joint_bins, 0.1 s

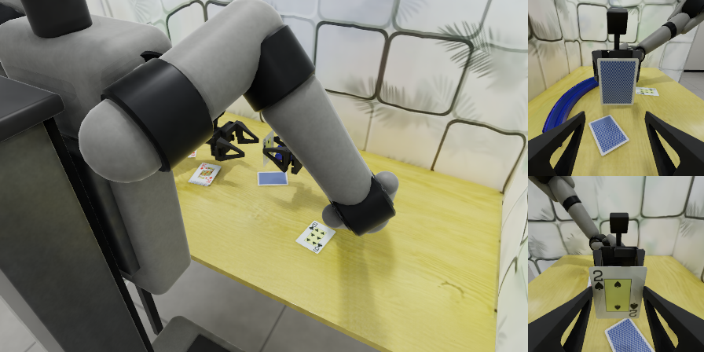R joints -14 38 -38 -78 38 -29 -70, 419 -38 130, -1 100 -3, 100 1 -1, 60. L joints -35 23 -79 -39 73 -56 -75, 422 38 101, 0 -100 -1, -100 0 1, 75. Camera -262 -383 644, 68 37 -63, 48 -88 0

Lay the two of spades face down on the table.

128 127 128 129 128 127 128 151 128 128 128 128 128 128 128 216
